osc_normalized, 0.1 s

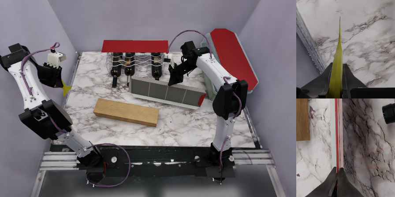R 378 -82 157, -6 74 -67, 93 -21 -31, 2. L 329 473 228, 45 -21 -87, -40 -92 1, 7. Camera -110 43 852, 49 -1 -87, -1 -100 0

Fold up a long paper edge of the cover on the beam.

[-0.011, -0.001, 0.078, 0.004, -0.005, -0.001, 1.00, 0.000, 0.000, 0.000, 0.000, 0.000, 0.000, 1.00]
